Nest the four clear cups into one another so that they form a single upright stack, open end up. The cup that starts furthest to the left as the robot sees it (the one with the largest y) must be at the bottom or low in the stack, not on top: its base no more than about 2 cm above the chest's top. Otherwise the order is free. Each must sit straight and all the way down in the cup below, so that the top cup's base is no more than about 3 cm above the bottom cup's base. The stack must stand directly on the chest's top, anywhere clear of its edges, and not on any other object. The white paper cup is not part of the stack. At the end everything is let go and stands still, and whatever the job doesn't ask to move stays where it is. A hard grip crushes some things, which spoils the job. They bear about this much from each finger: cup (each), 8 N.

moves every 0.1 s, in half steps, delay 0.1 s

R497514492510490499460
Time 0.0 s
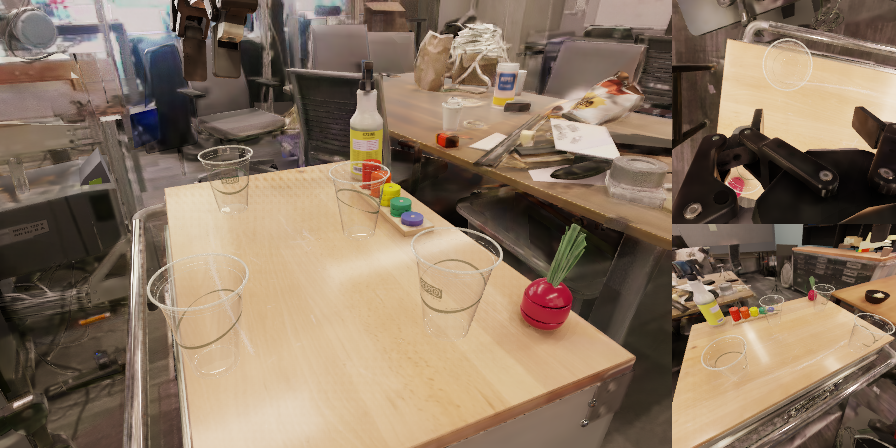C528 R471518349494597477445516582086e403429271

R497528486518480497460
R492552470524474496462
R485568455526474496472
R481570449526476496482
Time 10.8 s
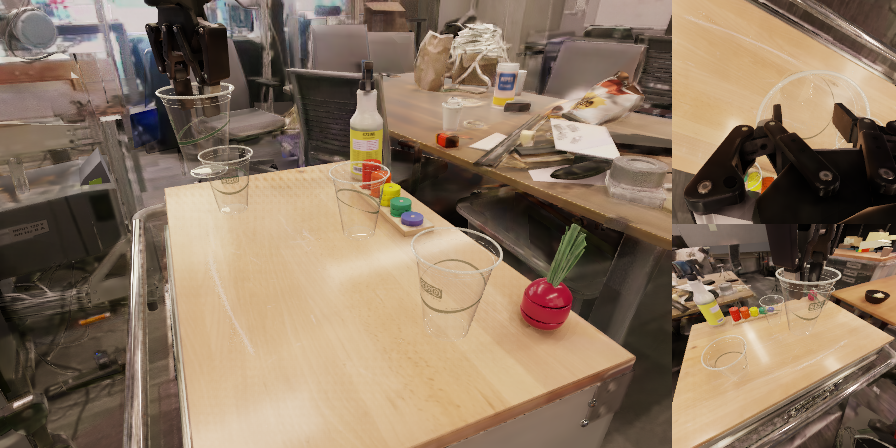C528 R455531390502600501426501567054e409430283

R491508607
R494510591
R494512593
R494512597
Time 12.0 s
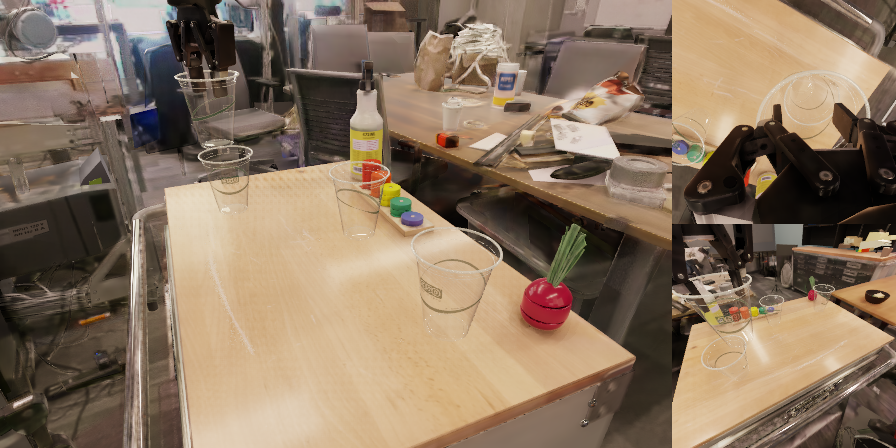C528 R451532421502600501426501567054e420440306

R498512536
R500516532
R500518528
R498522528
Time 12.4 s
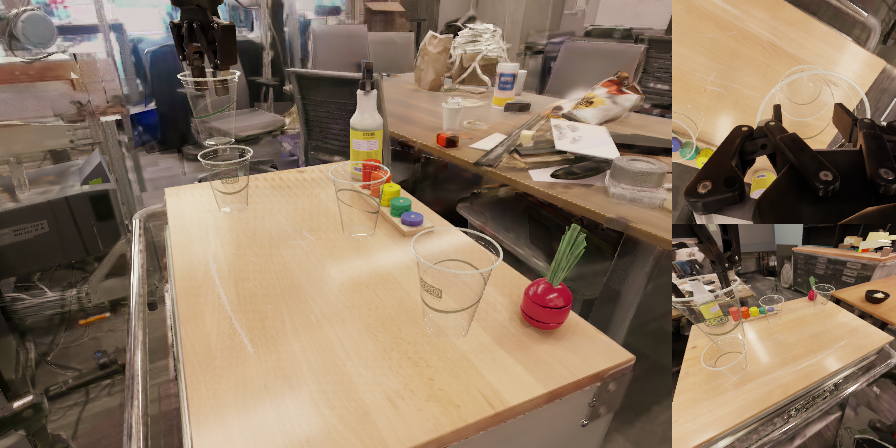C528 R450532425502600501426501567054e422442310

R498524530
R498522528
R498520524
R499516518
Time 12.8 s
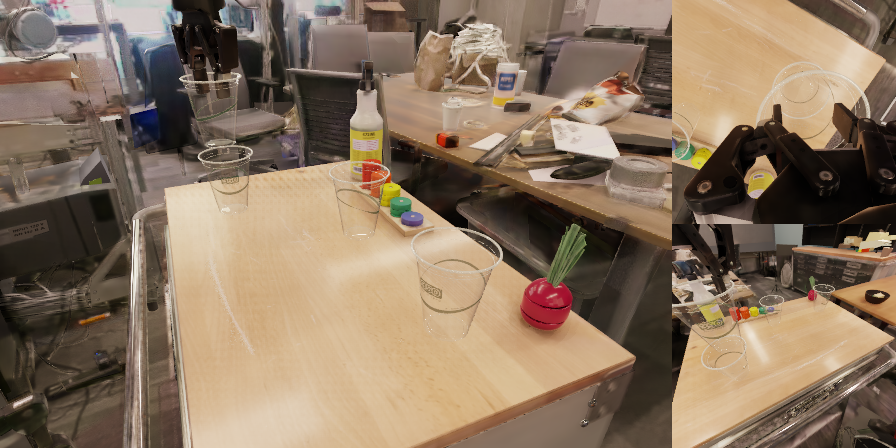C528 R450533427502600501426501567054e422443311

R501514514
R501512512
R501510512
R501510512
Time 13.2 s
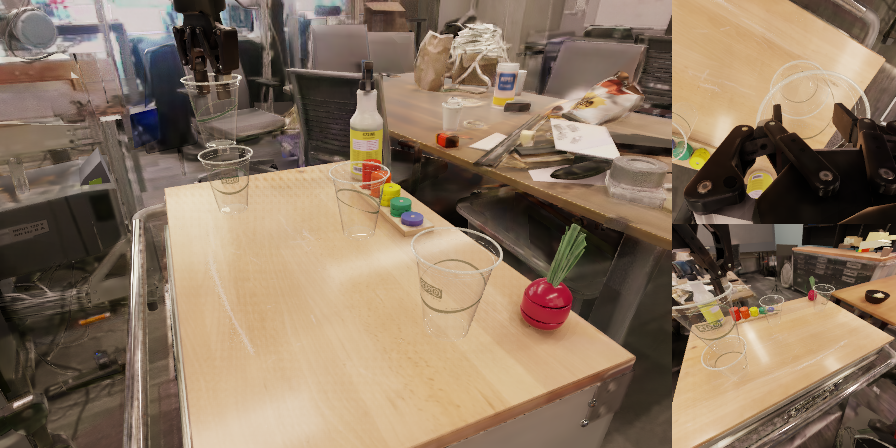C528 R450534428501600501426501567054e423444312

R501508508
R500506506
hold
hold
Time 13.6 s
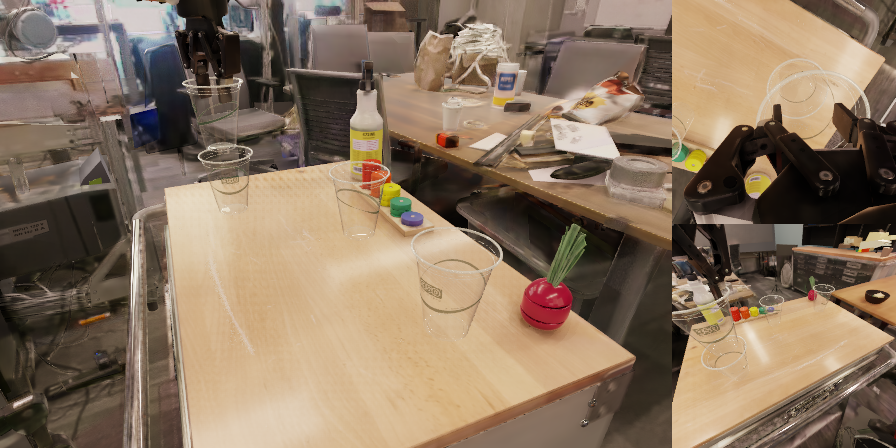C528 R450536429500600500426500567054e423445314

R500496498
R500496496
R500498496
R502498496
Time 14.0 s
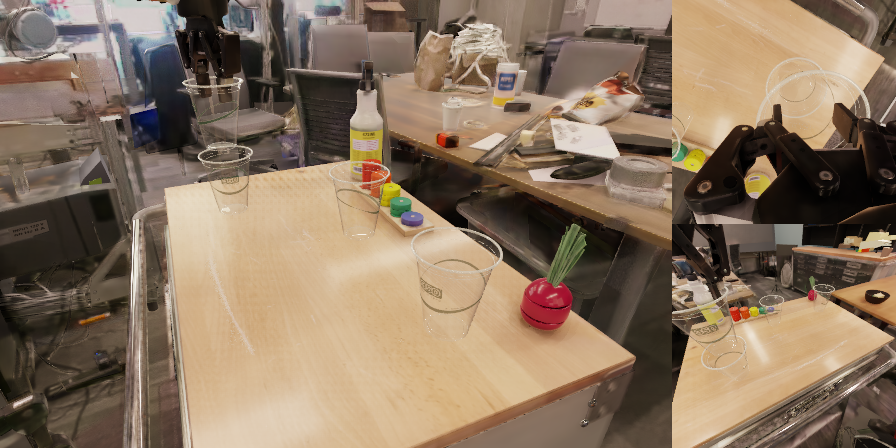C528 R450535429501600500426500567054e423446314

R502498496
R502498496
R500498496
R500498496
R498498496
R500498496
R500498496
R500500496
R498502496
R498502496
R498502496
R500518502
R500534506
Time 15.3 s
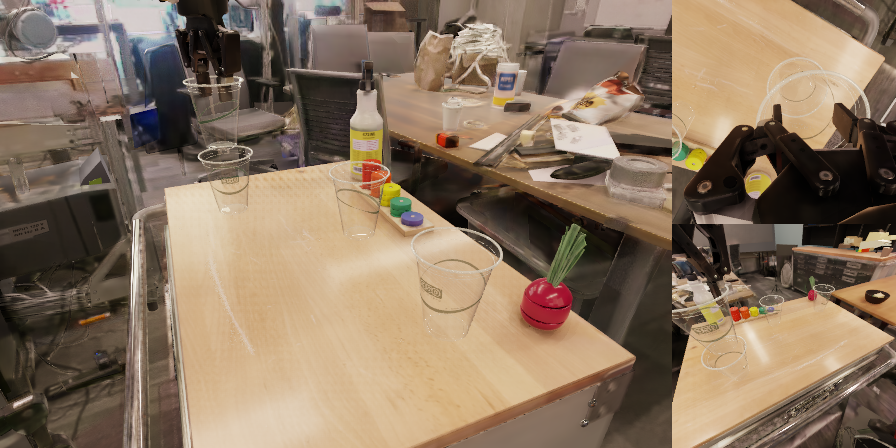C528 R450535429501600500426501567054e423445314

R503562510
R503584518
R505582522
R505588522
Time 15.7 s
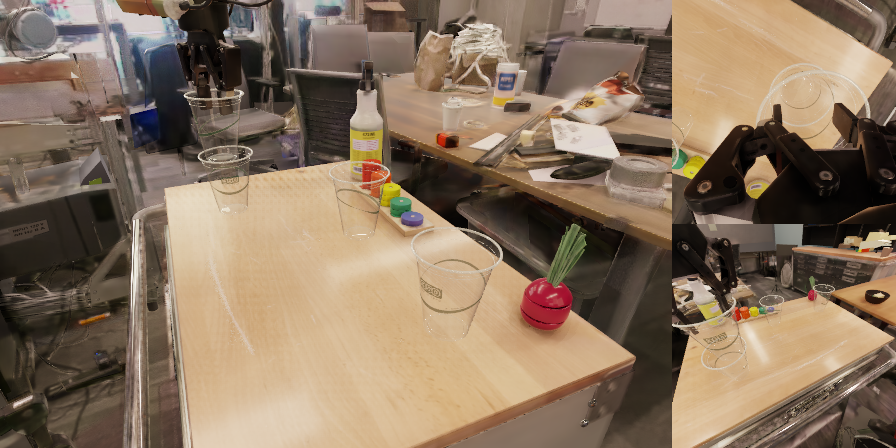C528 R450542428500600498426501567054e424446315

R505582520
R503576520
R503556518
R503548518
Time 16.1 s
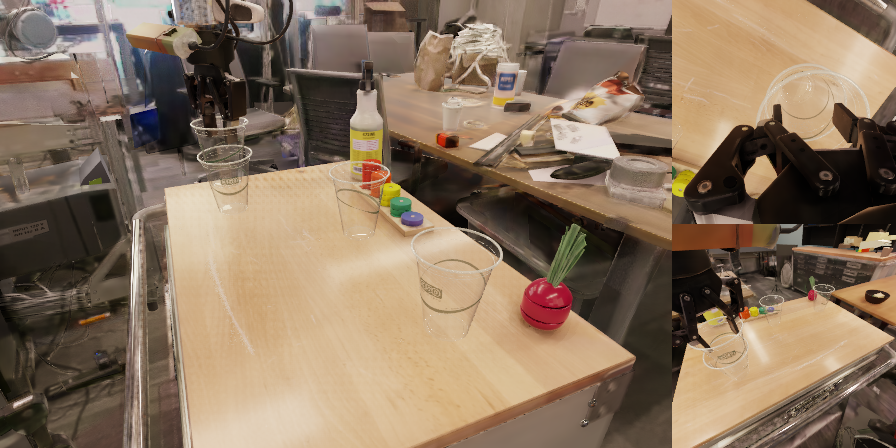C528 R450553428500600498426502567054e425449318

R503542518
R503540516
R503538516
R503532516
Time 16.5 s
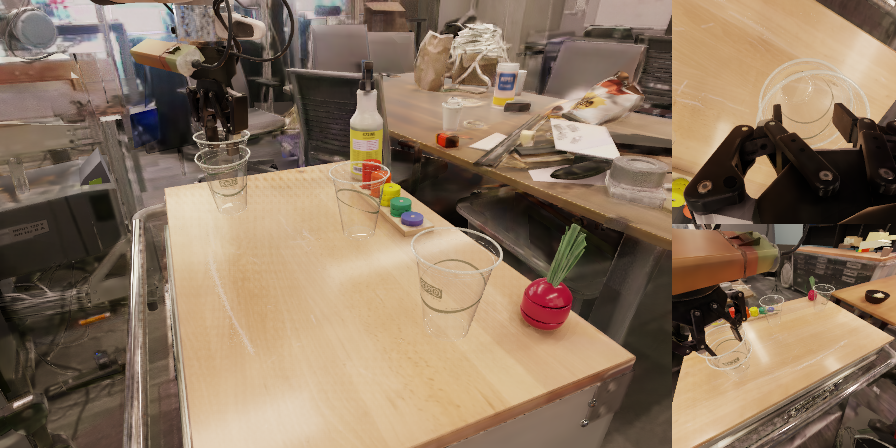C528 R450558429500600498426502567054e426451320

R503530516
R503530518
R503528518
R501526516
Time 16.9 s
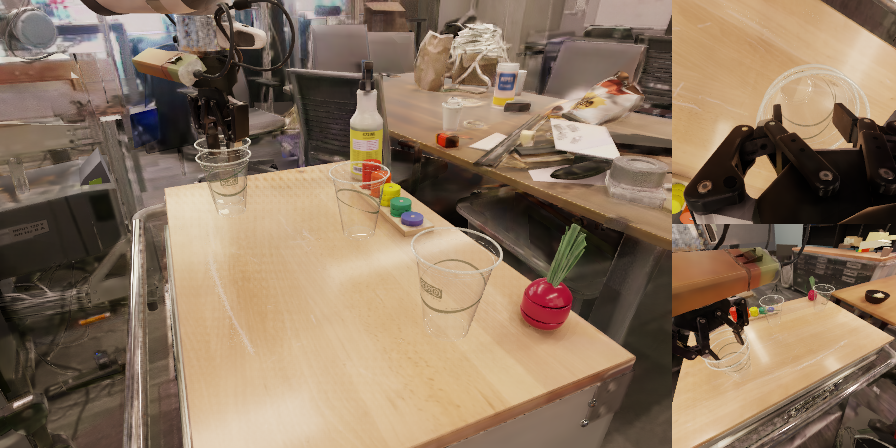C528 R450561429500600498426502567054e426451320

R501522516
R503520516
R503518516
R503516516504502500490
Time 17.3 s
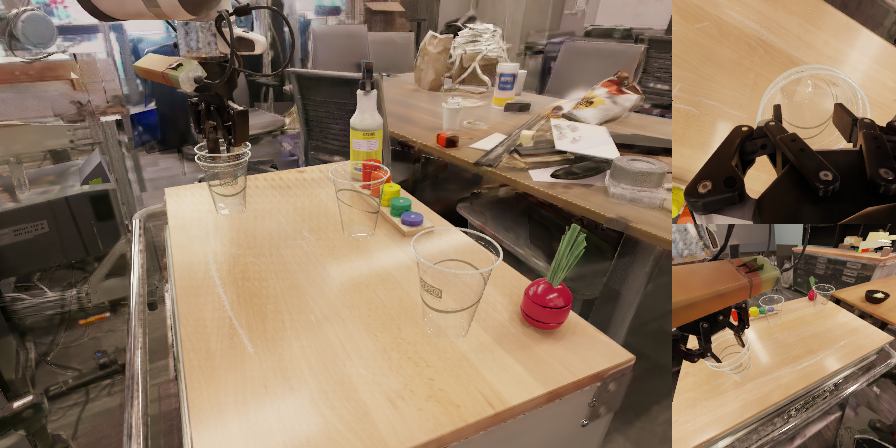C528 R450562429500600498426502567054e427452321

R503514516504502500490
R503512516504502500493
R503512518
R503512518
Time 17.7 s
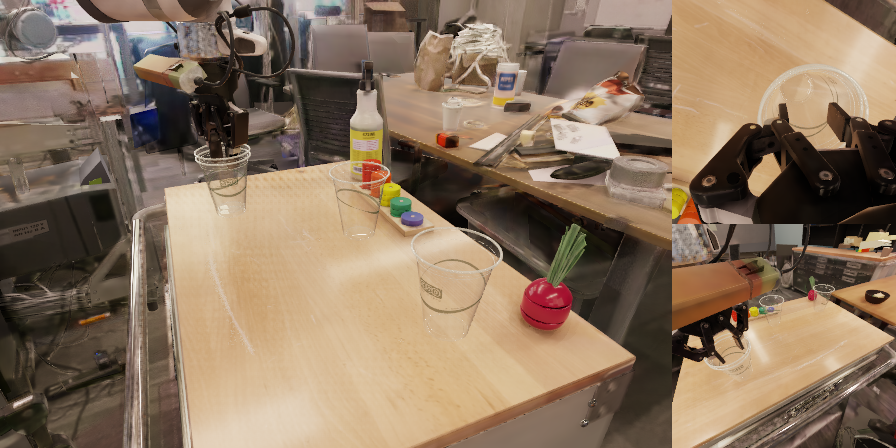C528 R450563429500600498426501567044e427452321

R500500500500500500500
R500500500
R500496500
R500496500
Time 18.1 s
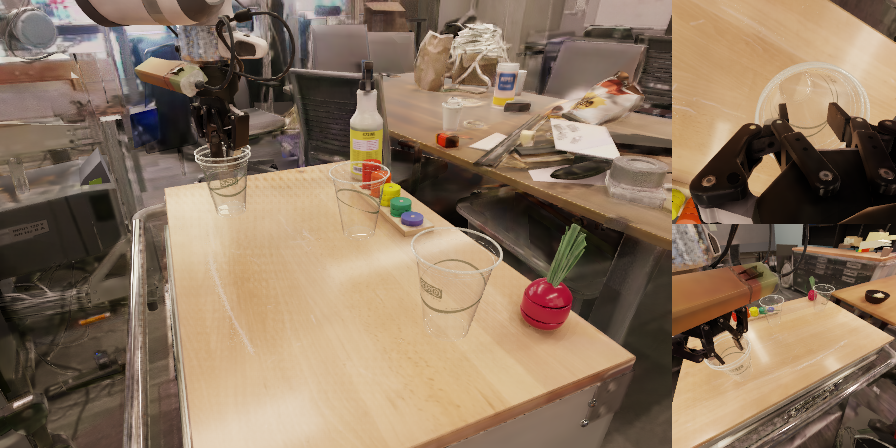C528 R450564429500600499426501567044e427452321

R500474500
R500454500
R514414493
R527380484500500500500
R550394471
R571424459
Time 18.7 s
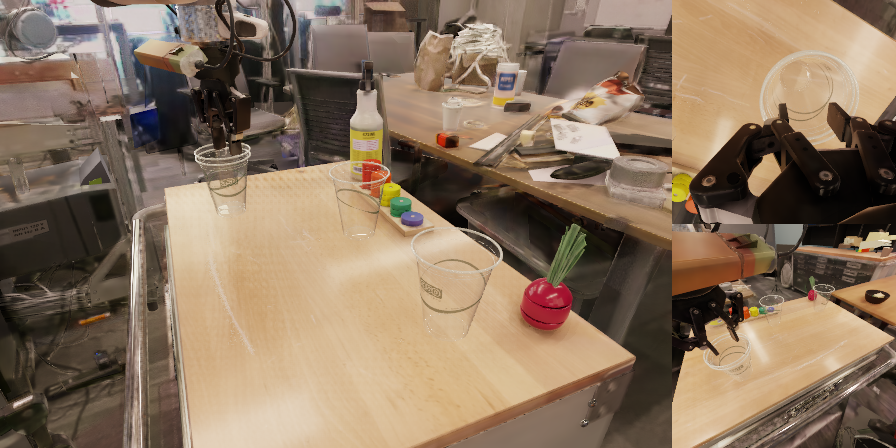C528 R454552430503600500427502568044e426450319

R583460450498498506500
R562484460499496508500
R560494460499496508500
R558496460499494508500
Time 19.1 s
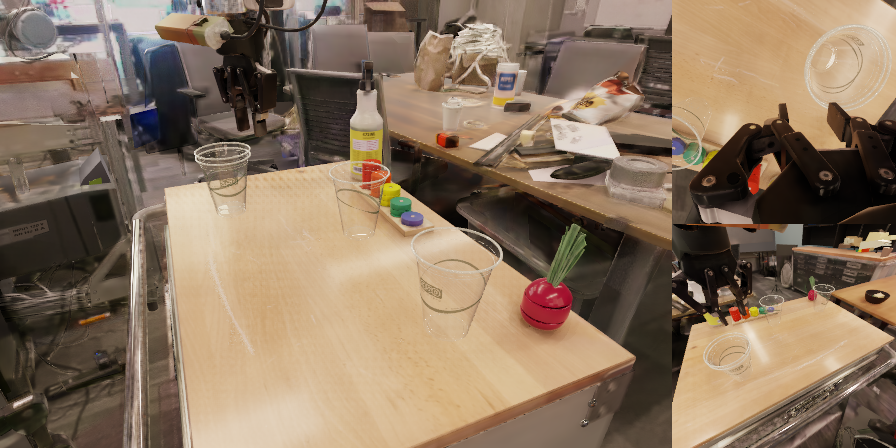C528 R466548425504600500428502569044e428448315

R567494456499494508500
R552494463499494508500
R556494460499496508500
R558492462499496508500
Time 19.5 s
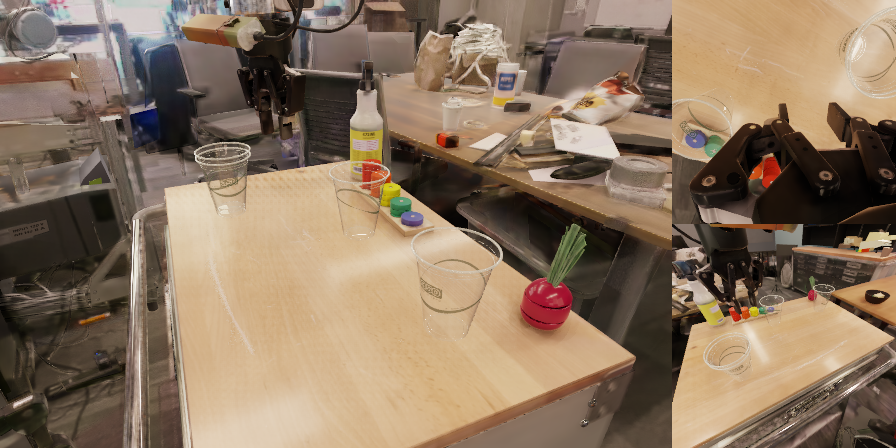C528 R477548420504600500428503569044e431448313

R567492459499494508500
R552492467501494508500
R556492468501494508500
R560492470501494508500
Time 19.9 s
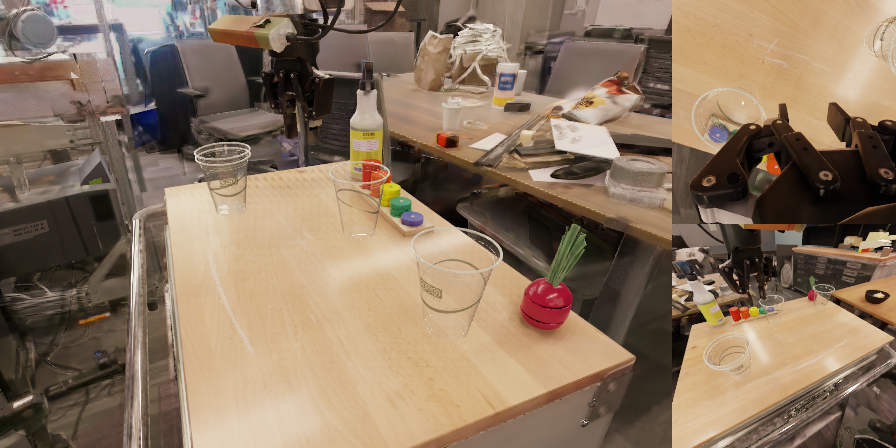C528 R486549415504600499428503569044e433448312

R568492469501496508500
R557492476501496508500
R553498480501496510500
R543504485501494510500
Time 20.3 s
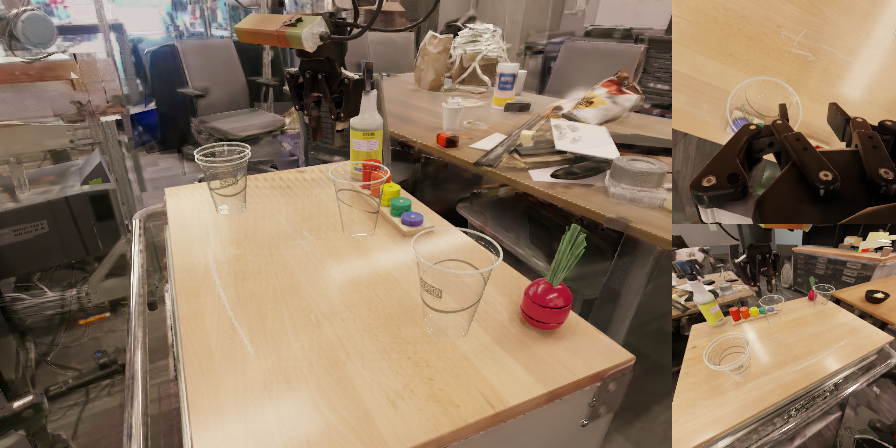C528 R497548409504600499428504569044e436448311

R539506489501494510500
R534508492501494508500
R528506494503496508500
R522502497503496508500
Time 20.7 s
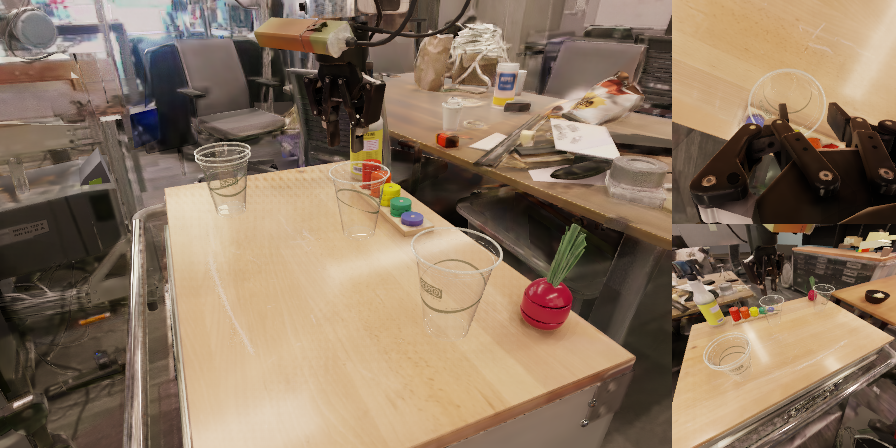C528 R503550406504600499428504569044e438450311

R518504499503494508500
R514506503503494508500
R510510503503494508500
R510512505503496508500
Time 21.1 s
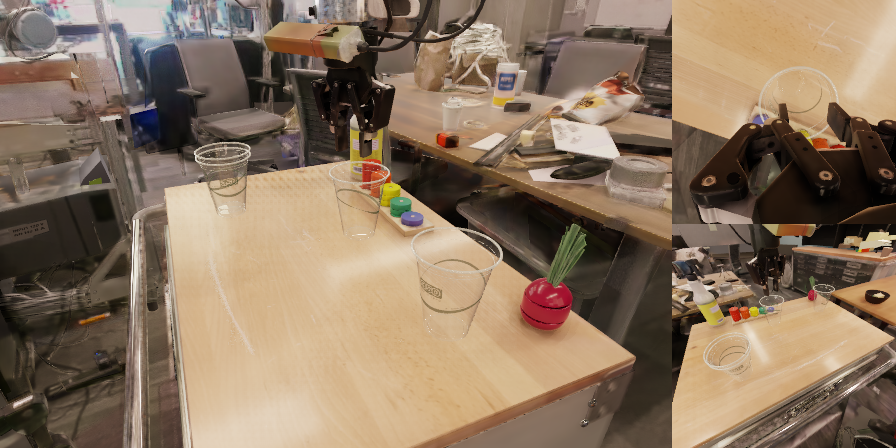C528 R506552405504600498427504569044e440450311

R508510505503496508500
R509504507505496508500
R507500508504496506500
R505496510504496506500
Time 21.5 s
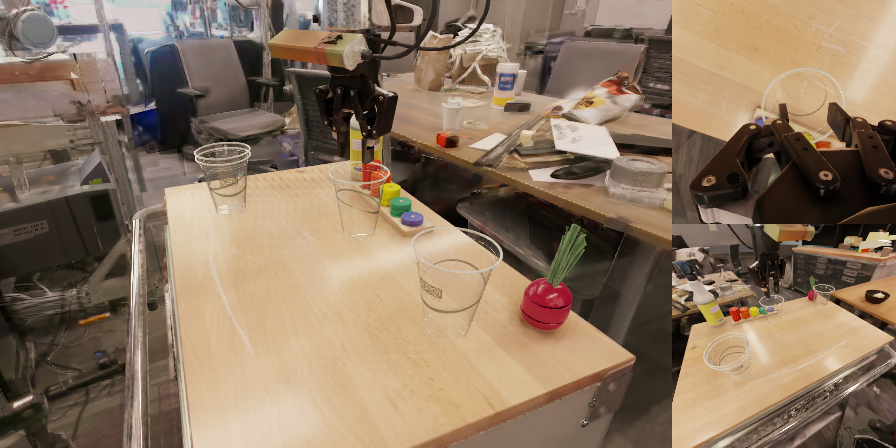C528 R506553405503600498428504569044e440451311

R503496510504496506500
R503496510504496506500
R503496508504496506500
R502498504502496504500
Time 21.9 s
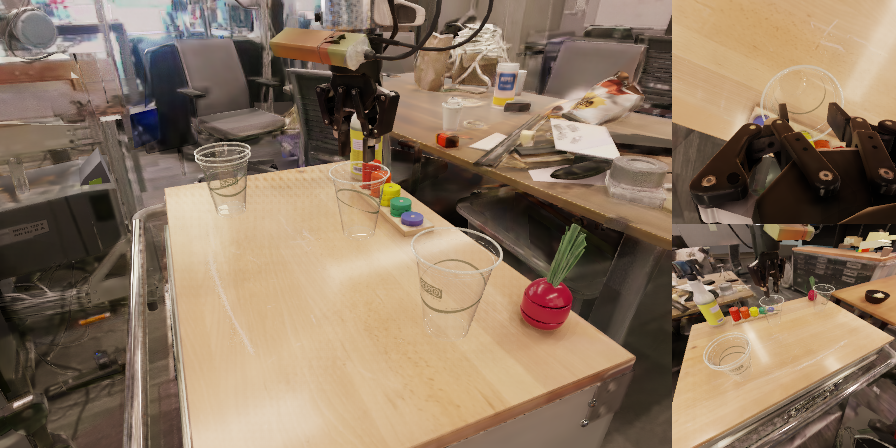C528 R507553405502600499427502568044e441451311

hold
R496500502
R494500500
R494500498
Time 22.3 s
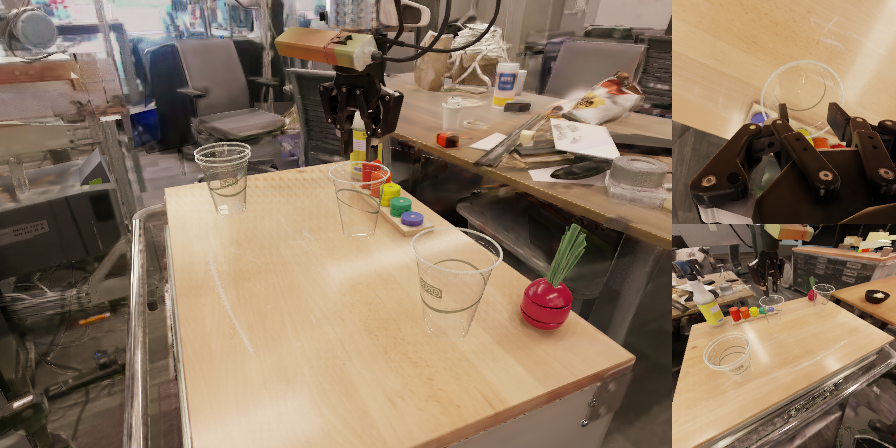C528 R507553406501600500426501567044e441452311

R496498496
R500498496
hold
hold
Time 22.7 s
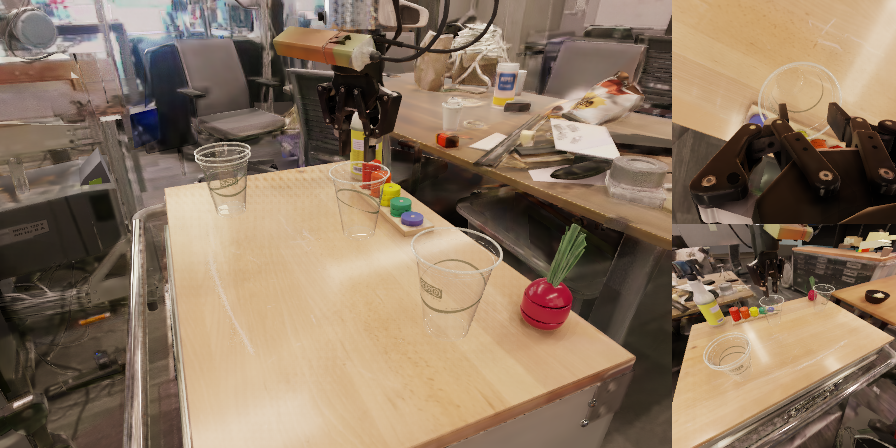C528 R507553406500600500426500567044e442452312

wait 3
R502516498
R504532496
R506532496
R506540496
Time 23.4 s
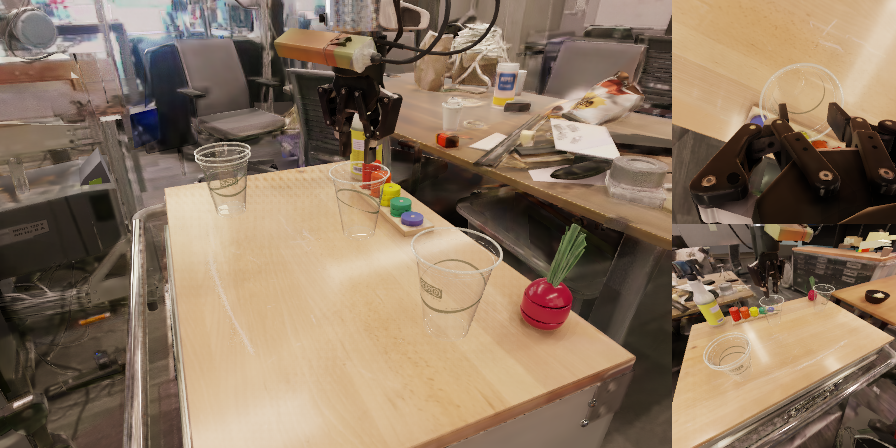C528 R507554406500600499426500567044e442453312

R506538500
R506536502
R506534502
R506530502
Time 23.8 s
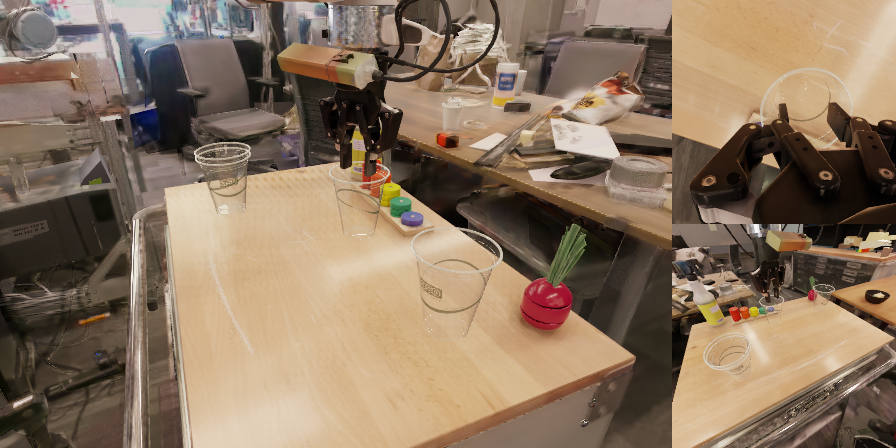C528 R507559405499600499426500567044e443454313

R506524500
R504524500502500496510
R504524498502500496510
R506522498504500496507
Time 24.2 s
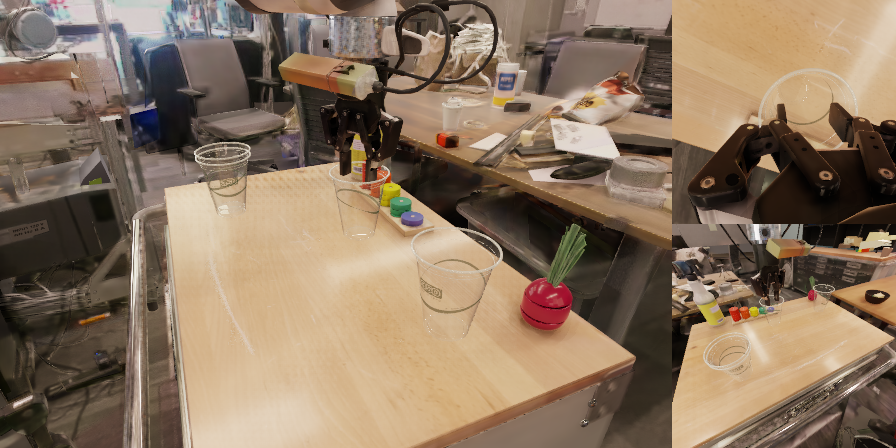C528 R507562406498600499426500567055e444455314

R506518498
R504514498
R504510498
R502508498
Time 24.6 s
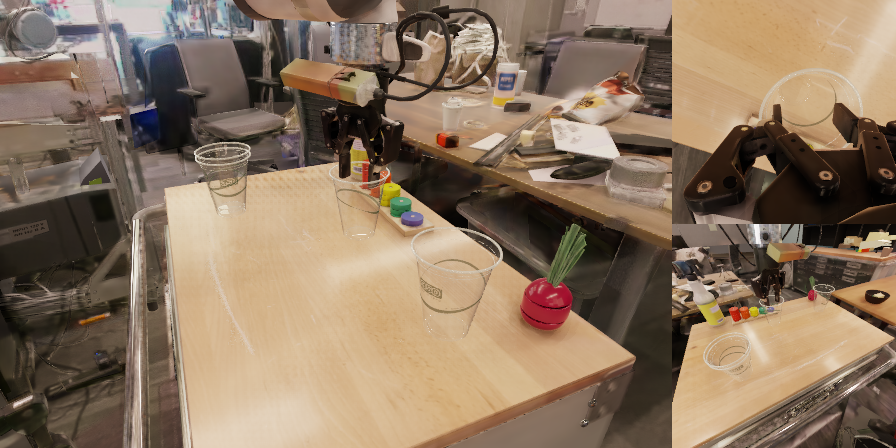C528 R507563406499600500426499568055e444456314

R502508496
R502504494
R502500494
R502496494
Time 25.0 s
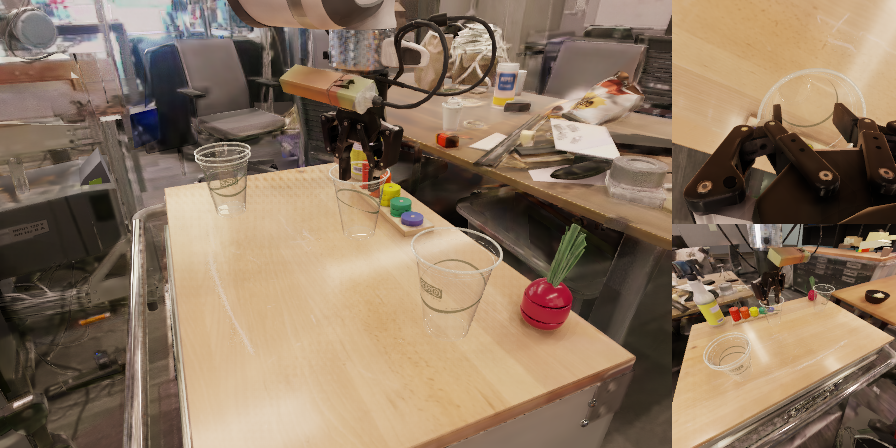C528 R507565406500600501426499568055e444456314

R502494494
R500494496
R500494496
R498496498
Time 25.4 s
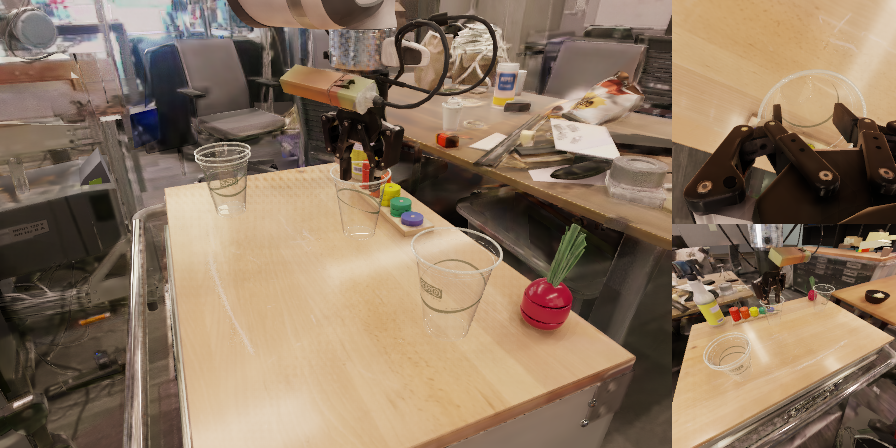C528 R508565406500600501426500568055e444455314

hold
hold
hold
hold
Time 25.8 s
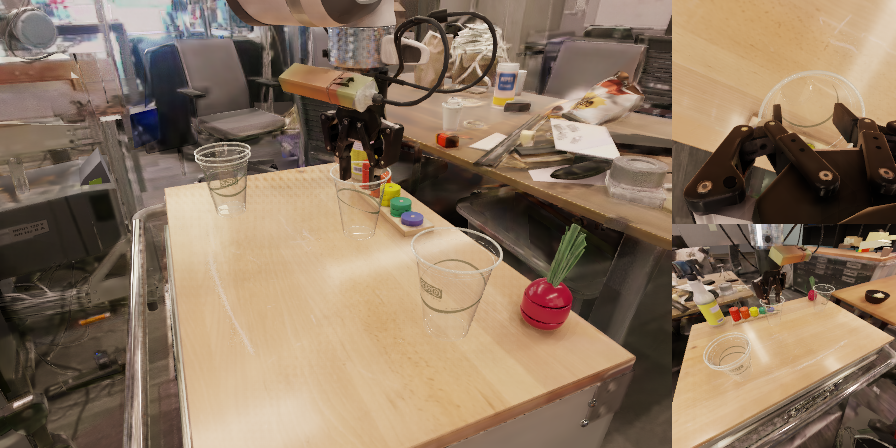C528 R507564405500600500426500567055e444455313

hold
R500506502
R500512502
R500518502
R500520502
R502518504
R504514506
R504514506
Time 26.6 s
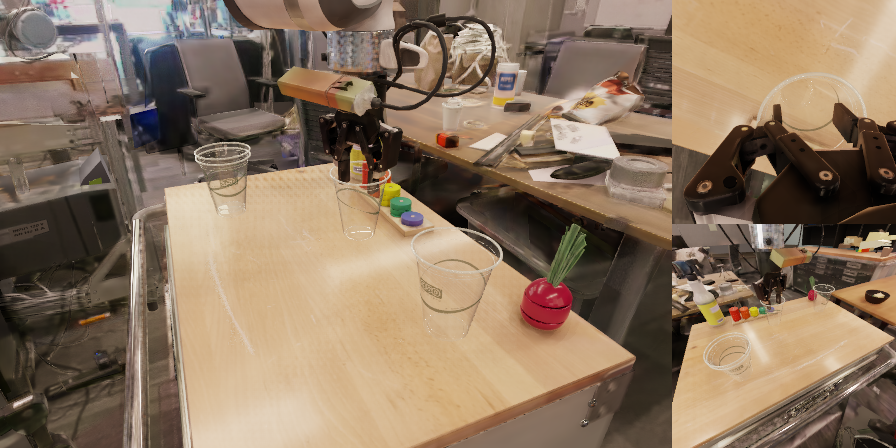C528 R507565405500600500426500567055e444455313

R504514506
R504514506
R504514506
R504512506
R502512504
R502510504
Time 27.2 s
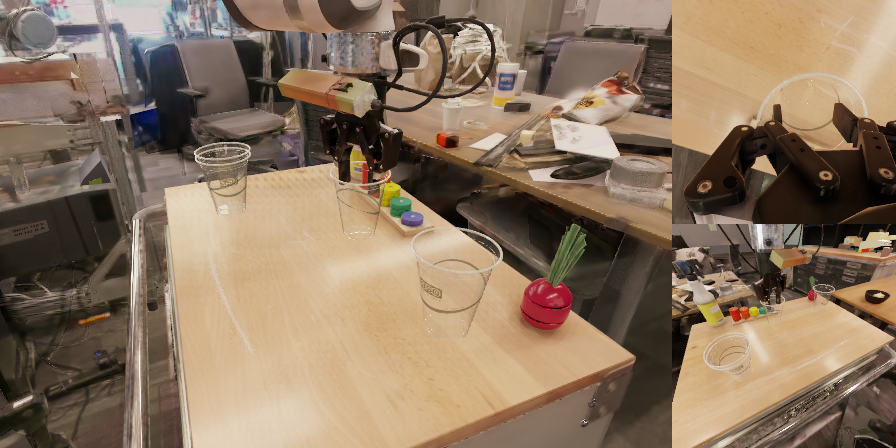C528 R507566405501600501426500567054e444455313

R502510502
R502508502
R502508500
R502508500
R502484500
R500460498
R500418498
R498376498
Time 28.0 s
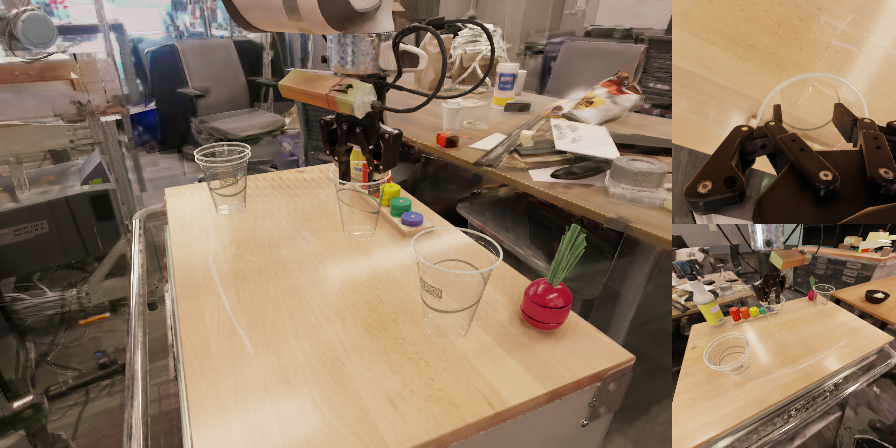C528 R507565405501600501426500567054e444455313

R486340499
R474322502
R456344507
R443372514
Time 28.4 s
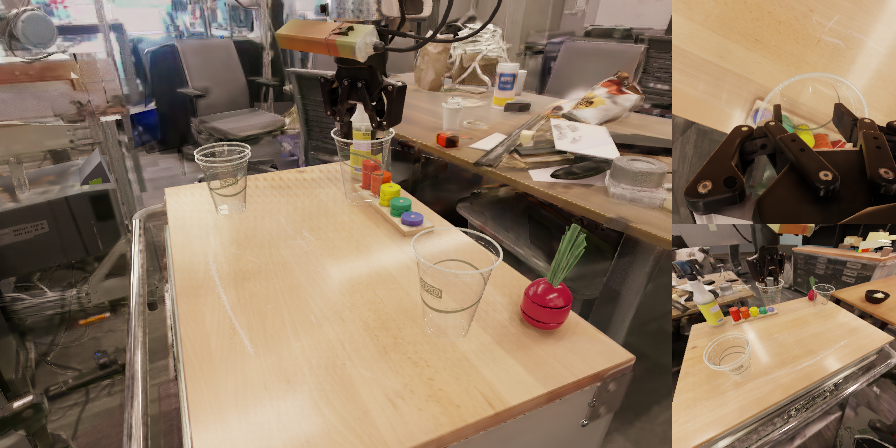C528 R508547406503600500426502567054e441451311

R451418511498502506500
R462452506498504506500
R478474501498504506500
R486480499500506506500
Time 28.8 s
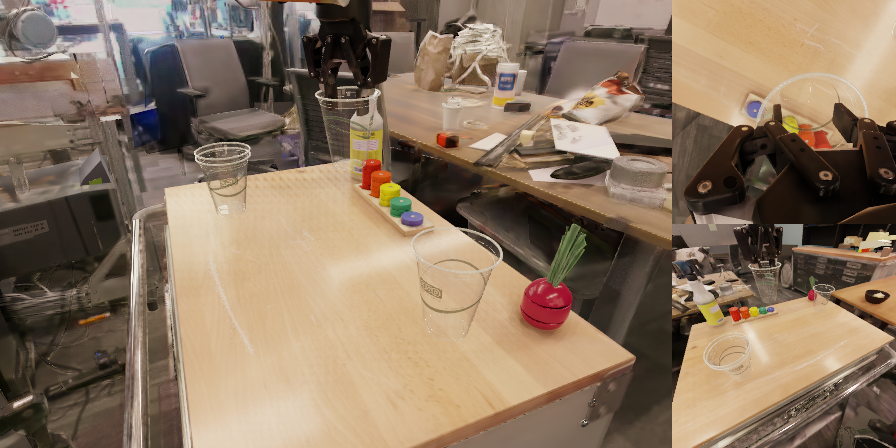C528 R503537408503600500425502566054e437447309

R488480499500506506500
R488480499500506506500
R488480501500504506500
R492482501
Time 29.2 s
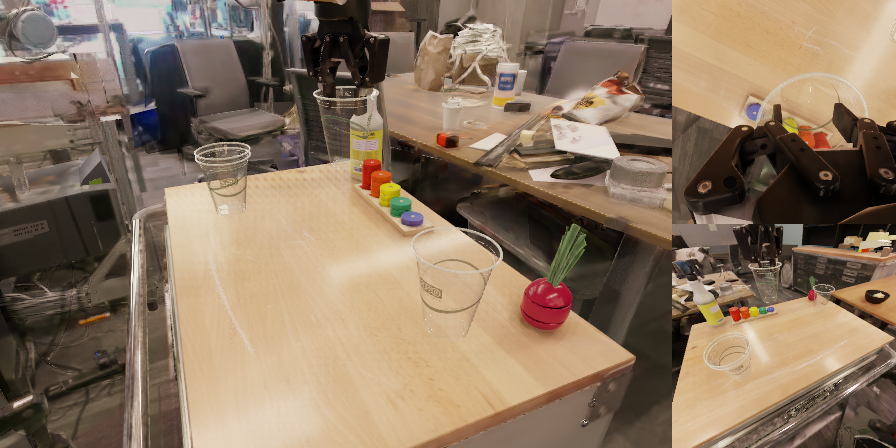C528 R502536407502600499426502567054e437447309

R494488500
R498494498
hold
hold
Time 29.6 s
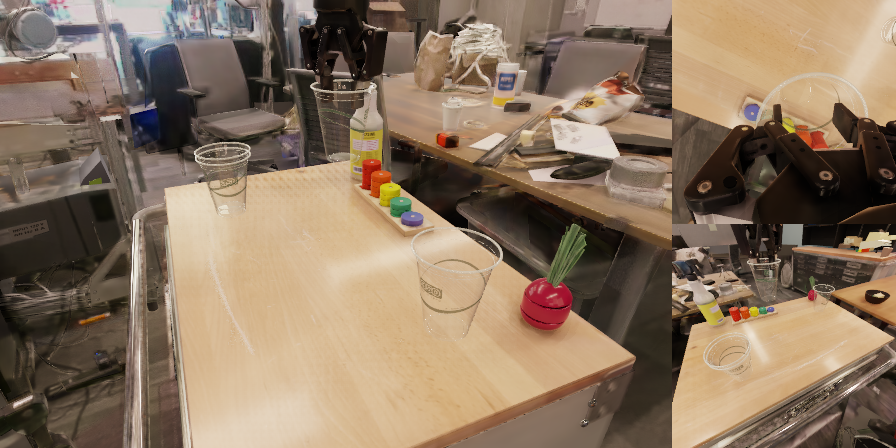C528 R501534408500600500426500568054e437447308

hold
hold
hold
R486494505
R473484510
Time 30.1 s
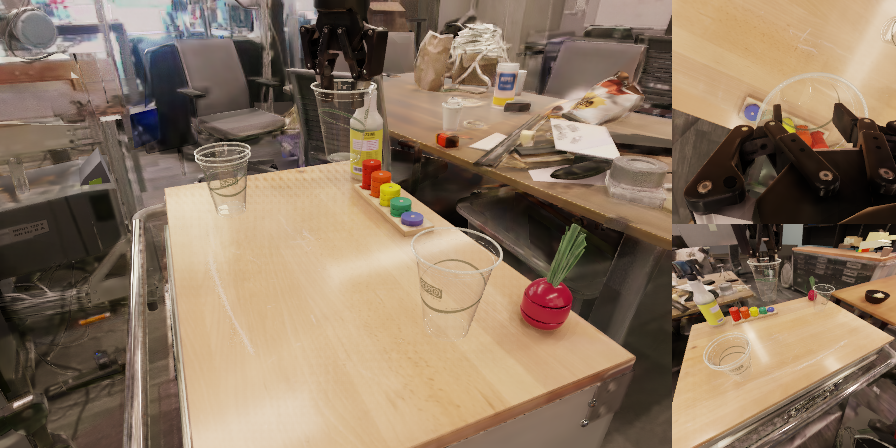C528 R501534408500600500426500568054e436447308

R447476520
R428472527
R420472529
R414482530
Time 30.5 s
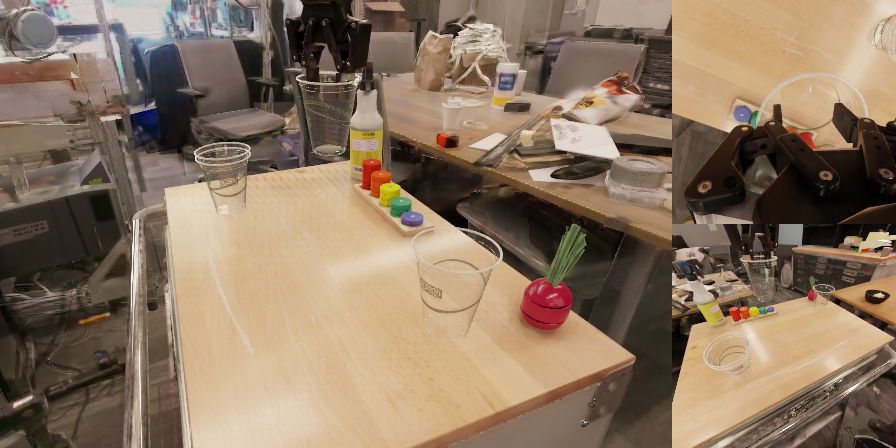C528 R494531411499600500426499567054e435446308

R412492526
R413500524
R413504524
R413504524
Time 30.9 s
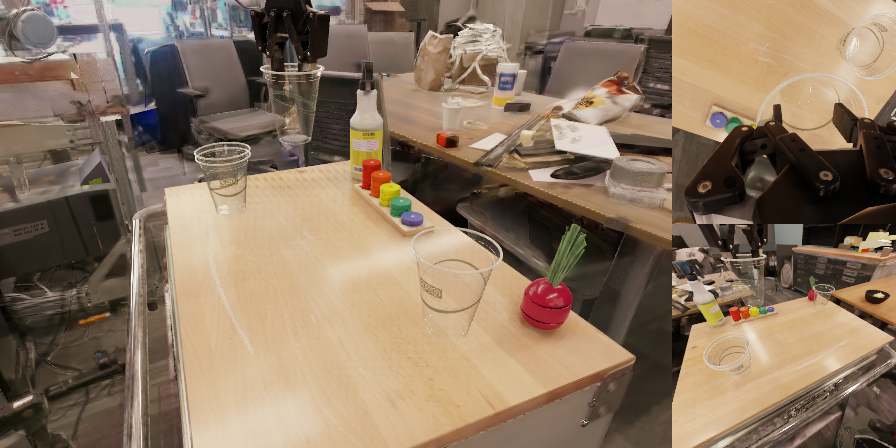C528 R479529417498600500426499567054e431445309

R415504524
R415504526
R417502525
R425502525500500494500
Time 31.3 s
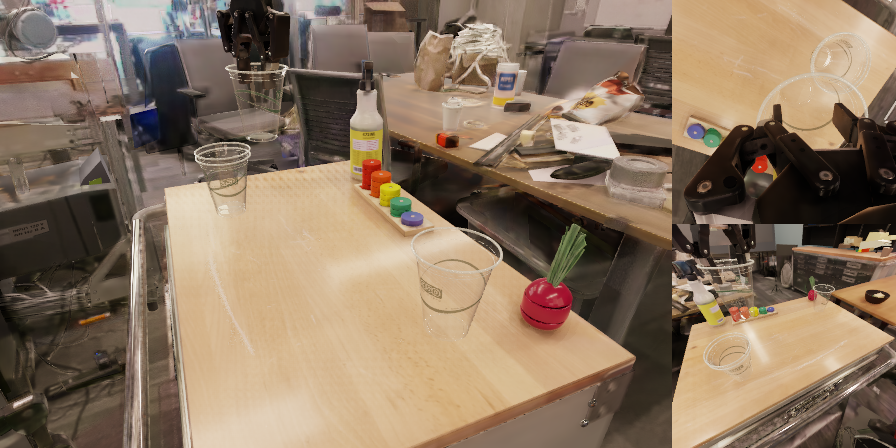C528 R467529421498600500426498567054e428444310

R447504518502500494500
R459506513501500492500
R469508510501500492500
R473508512501500492500
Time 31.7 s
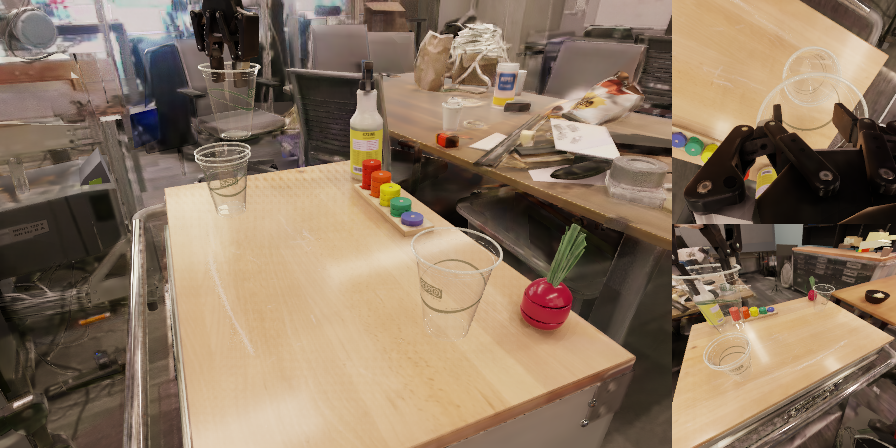C528 R457529425497600499426498567054e425444311

R475508512501500492500
R481508511501500492500
R485508511501500492500
R495508508501500492500
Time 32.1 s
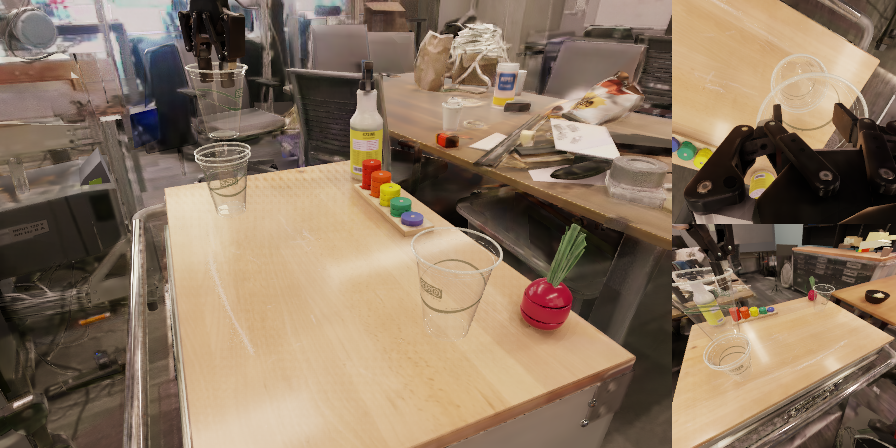C528 R451529426497600499426498567054e424444312

R496512506501500492500
R499516508501500492500
R497520508501500492500
R495520510501500492500
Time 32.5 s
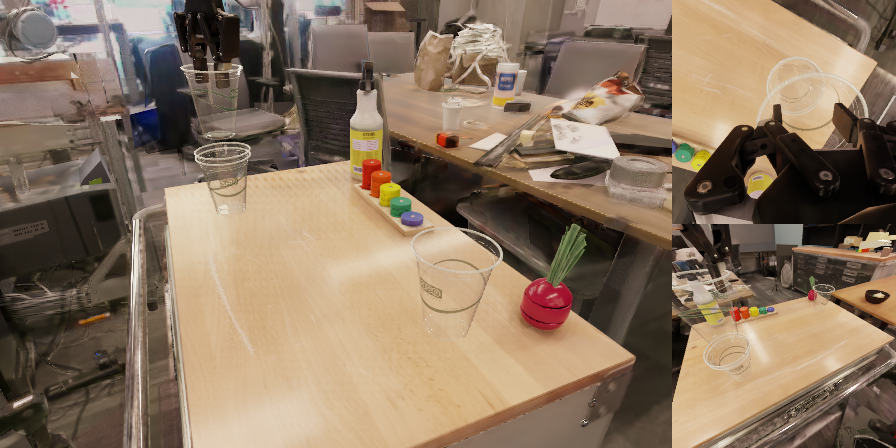C528 R450530427497600499426499568054e423444312

R499518510501500492500
R503516510503500492500
R507514510503500492500
R507512510504498494500
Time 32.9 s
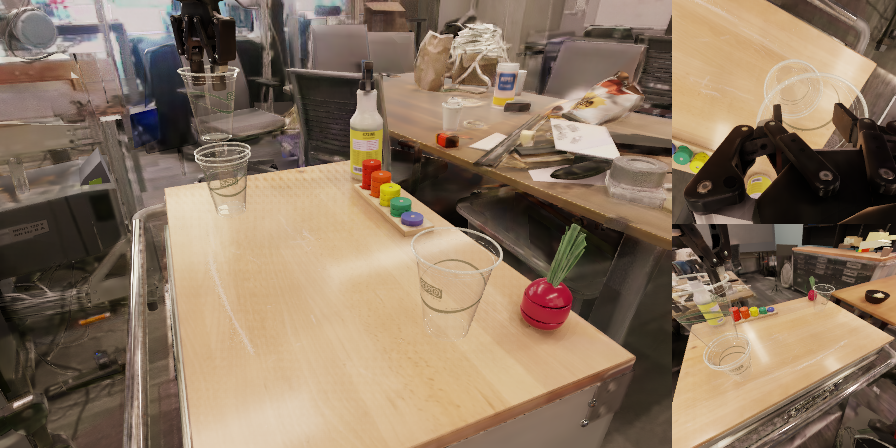C528 R449530427497600499427499568054e423444312

R507510508502498494500
R507510508502498494500
R506510506502498494500
R504508506
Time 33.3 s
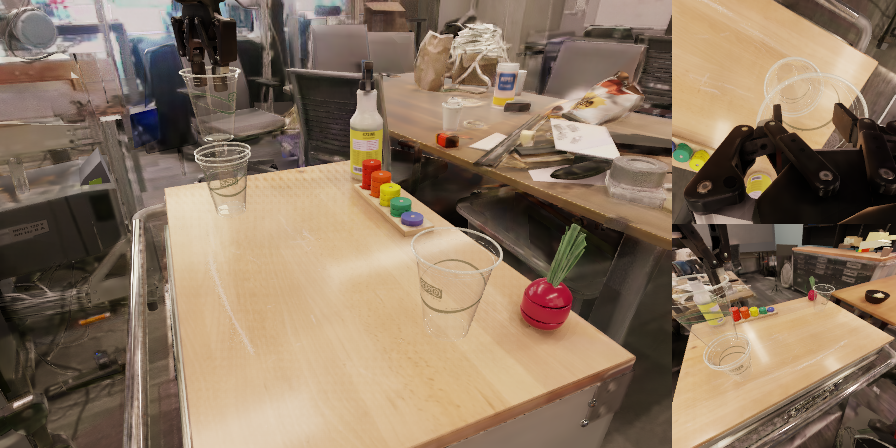C528 R449531427499600499426499567054e423444312

R504506504
R504502502
hold
hold
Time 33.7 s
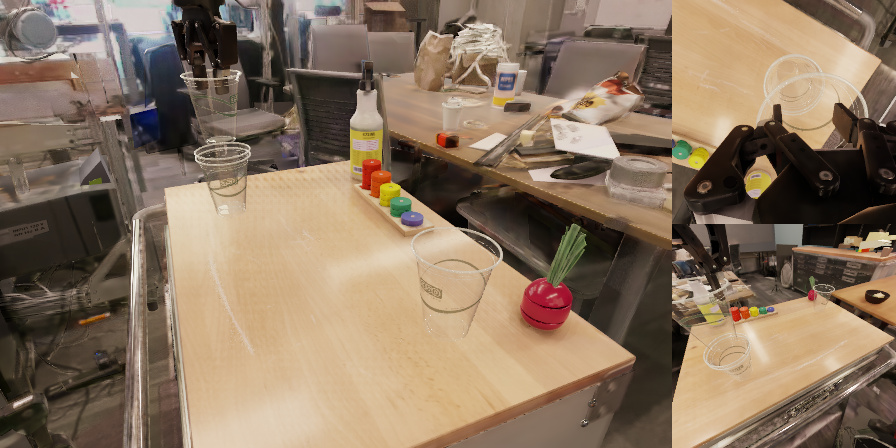C528 R449532428500600500426500567054e423444312

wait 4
R500514502
R500530502
R502560502
R502586500
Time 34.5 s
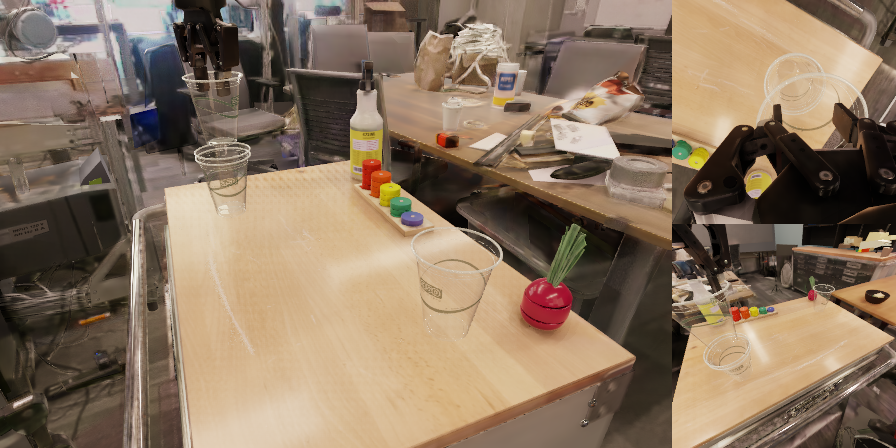C528 R450534428500600500426500567054e423445313

R502580500
R500580498
R500572498
R500566496
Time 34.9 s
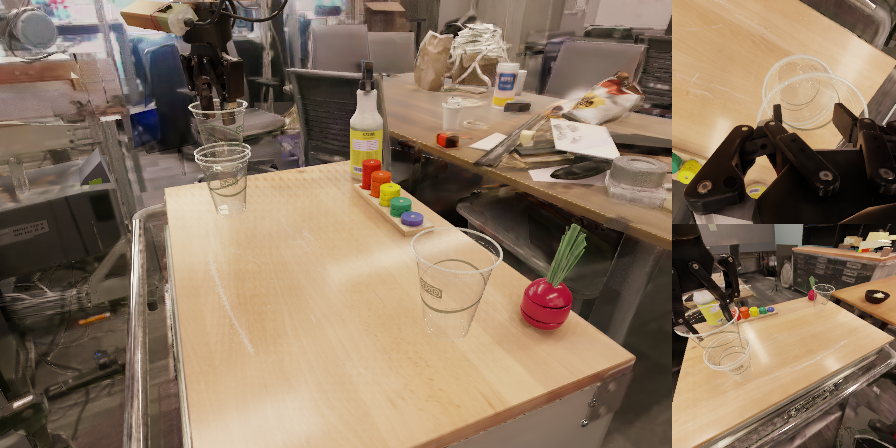C528 R450546429500600500426500567054e425447316

R500546496
R500540496
R500532496
R500530496
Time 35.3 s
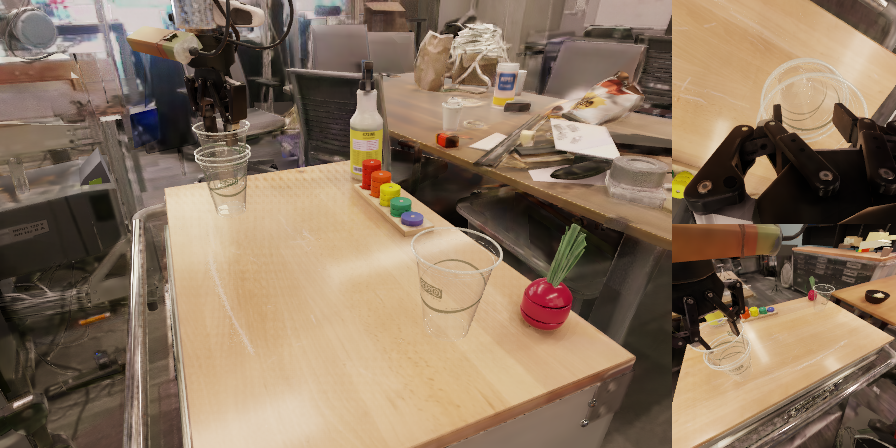C528 R450553429500600500426500567054e426449318

R500530496
R500524496
R500522496
R500522496
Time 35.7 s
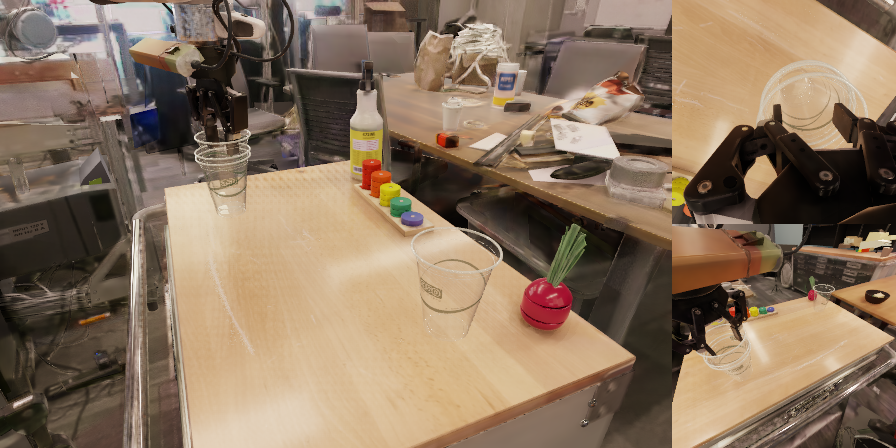C528 R450557429500600500426500567054e426450319

R500520496
R500516496
R500514496
R500510496
